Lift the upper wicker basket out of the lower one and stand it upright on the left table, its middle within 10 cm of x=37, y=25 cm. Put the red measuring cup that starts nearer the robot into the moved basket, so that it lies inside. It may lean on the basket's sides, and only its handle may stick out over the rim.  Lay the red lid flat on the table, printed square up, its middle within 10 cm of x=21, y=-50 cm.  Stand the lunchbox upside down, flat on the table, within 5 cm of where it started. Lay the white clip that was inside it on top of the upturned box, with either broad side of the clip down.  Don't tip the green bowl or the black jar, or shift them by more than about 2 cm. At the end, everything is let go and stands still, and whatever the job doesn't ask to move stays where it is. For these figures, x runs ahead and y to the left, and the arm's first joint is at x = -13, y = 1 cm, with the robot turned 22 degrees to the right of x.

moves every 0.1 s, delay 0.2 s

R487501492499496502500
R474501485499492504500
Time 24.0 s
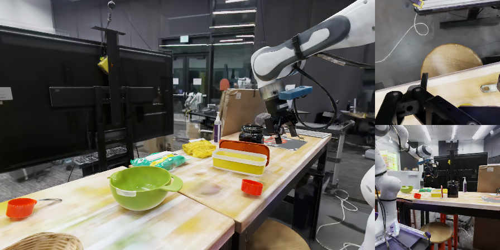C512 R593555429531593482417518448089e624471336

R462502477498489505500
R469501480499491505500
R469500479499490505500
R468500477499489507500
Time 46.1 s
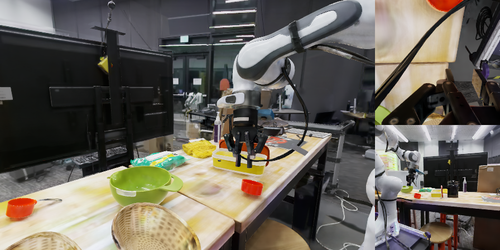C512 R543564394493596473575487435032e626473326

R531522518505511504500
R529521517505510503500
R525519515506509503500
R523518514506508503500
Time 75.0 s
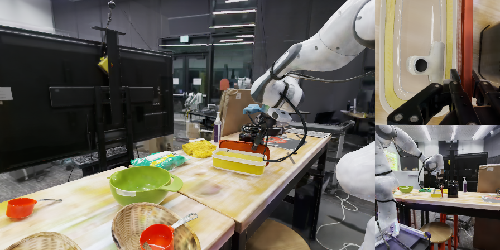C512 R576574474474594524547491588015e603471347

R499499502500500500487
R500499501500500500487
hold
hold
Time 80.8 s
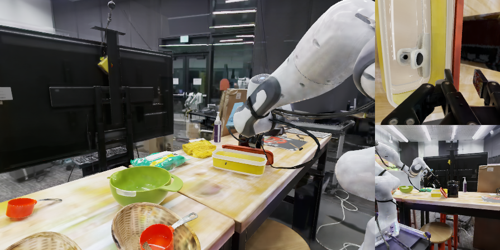C512 R573566466516579559539440569034e576487315

R498501500
R498501500
R498501500
R498501500
R498501500
R498501500
R498501500
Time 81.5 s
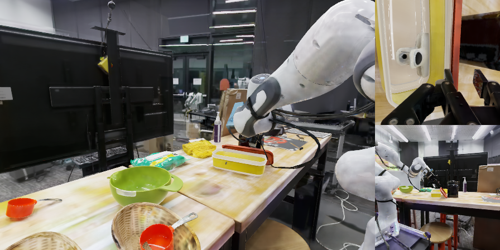C512 R573565466516578560539439569034e576488315

R498501500
R498501500
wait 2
R500509506499499501500
R501516511499498501500
R502519514
R504520516
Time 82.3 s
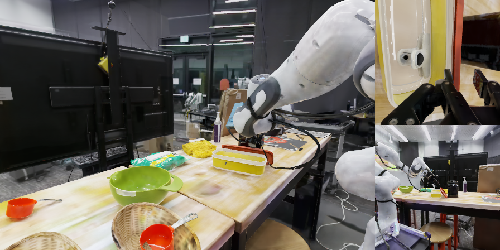C512 R573567466516579560540440569034e576487316

R504517515
R503513513
R502510512
R501507511
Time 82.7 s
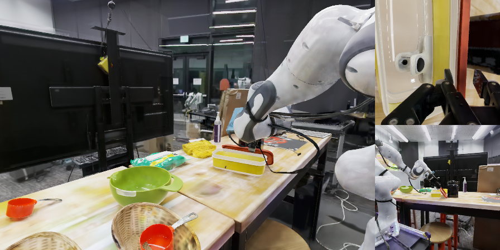C512 R574572469515579559540441570034e575485322

R500504509
R500503509
R500503509
R501503509
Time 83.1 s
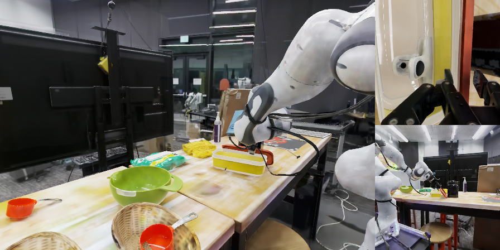C512 R574575471514580559541441570034e575484327

R501502508
R501501507
R500500506
R500499505
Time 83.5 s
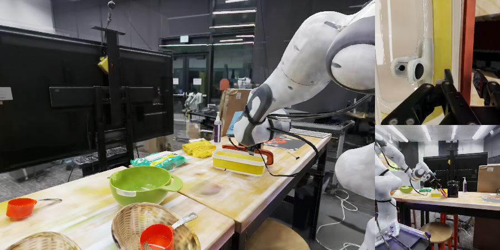C512 R574577472514580559541441570034e575483328

R500499505
R501499505501498499466
R501499504500498499466
R501500503500499499470
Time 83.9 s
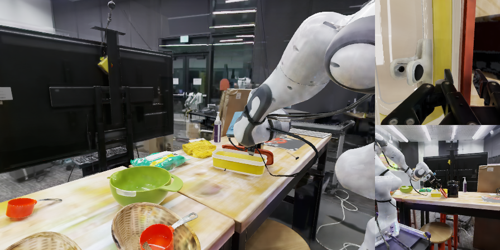C512 R574577473514579559540441570032e575483329

R500500502500499500479
R500500501500499500487
R501500500500500500488
R501500500500500500488
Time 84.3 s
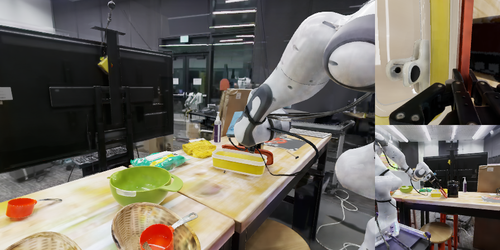C512 R574577474514579560540441570012e575483330

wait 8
R499486497
R497473493
R497461490499499500490
R497454486
R511454482496493501490
R526456479493488502490
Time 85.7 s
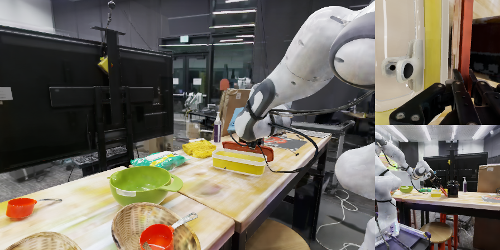C512 R575571474513579560539441570012e577482327

R536464478491485503490
R539474479490484504490
R534482481490484505490
R532488484490482505490
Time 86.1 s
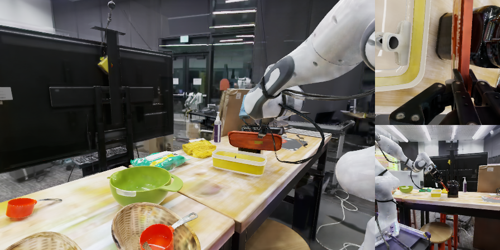C512 R586556471505583556529445578012e587480321

R530491487490479505490
R518494490492482505490
R517496495493480505490
R517498499493477504490
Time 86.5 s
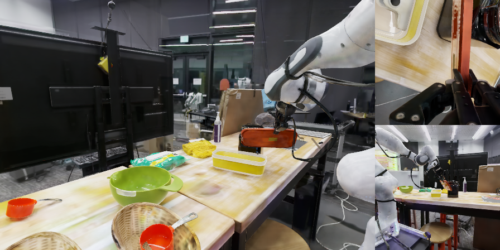C512 R599553469497586550518451585012e596477320

R521500502494474505490
R524501506495473505490
R523505510498472506490
R519509514500472506490
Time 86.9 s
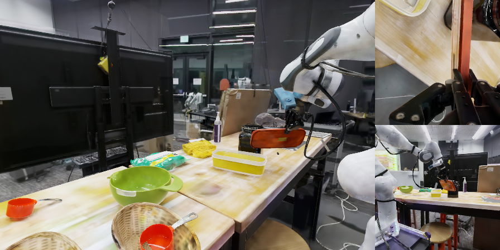C512 R611553469487589545499455589012e604474324

R515513517503472506490
R512516520505472507490
R510518523507472508490
R510519525509473508490
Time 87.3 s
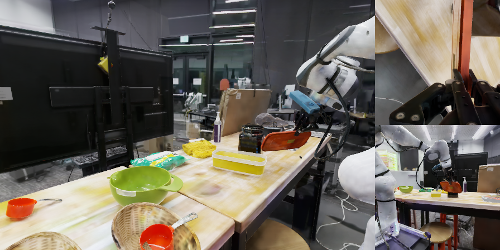C512 R622557473475587541477453585012e613471334

R507521529510474509490
R504522532510475510490
R497515527508481509490
R495515529508483509490
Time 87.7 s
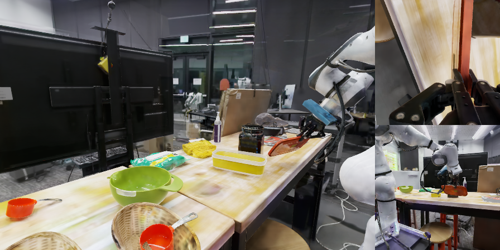C512 R631566481459581541458443571012e620470348

R491513528508484509490
R490511527508484510490
R489506522506487508490
R489504520505489508490
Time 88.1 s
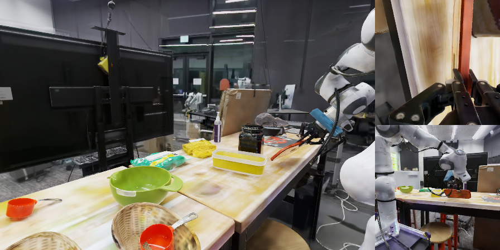C512 R634574487449575541452435559012e623472362

R487501518504491507490
R486498516504492507490
R486497513504493507490
R487496511504493507490
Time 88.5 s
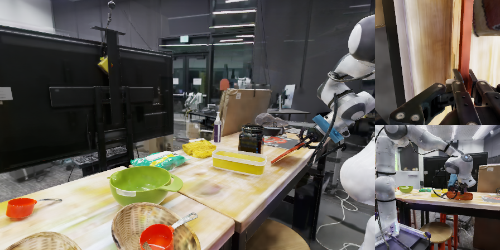C512 R636578492444573540450432554012e624474371

R487495509503494507490
R485496508502495506490
R483497507501496505490
R481497506501497505490
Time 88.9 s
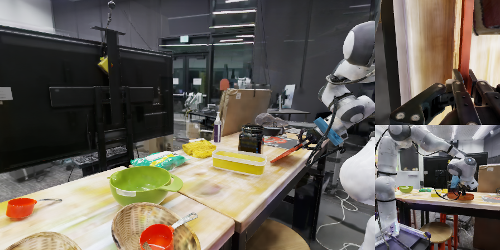C512 R636580494441570539449429549012e625476376

R481495504500497505490
R481494503500497505490
R481492502500497504490
R481492502500497504490
